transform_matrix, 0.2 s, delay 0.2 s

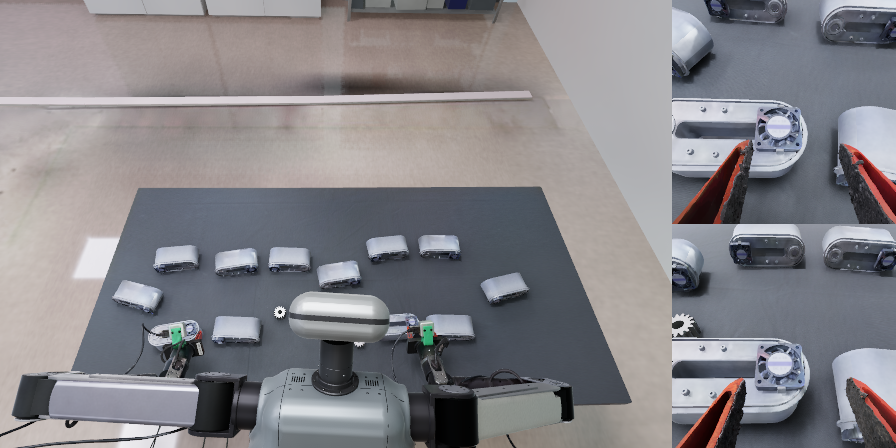R 301 -264 102, 87 9 -48, 12 -99 4, 57. L 237 455 105, 79 14 -60, 21 -98 4, 57. Camera -129 7 1303, 57 1 -82, 5 -100 2
right matrix: 0.473 0.125 0.872 0.301 0.097 -0.991 0.090 -0.264 0.876 0.042 -0.481 0.102; gripper: 0.057
left matrix: 0.583 0.208 0.785 0.237 0.157 -0.977 0.142 0.455 0.797 0.040 -0.603 0.105; gripper: 0.057

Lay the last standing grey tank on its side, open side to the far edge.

right matrix: 0.478 0.126 0.869 0.305 0.092 -0.991 0.092 -0.256 0.873 0.036 -0.486 0.105; gripper: 0.058
left matrix: 0.591 0.216 0.777 0.239 0.162 -0.976 0.148 0.462 0.790 0.038 -0.612 0.106; gripper: 0.058
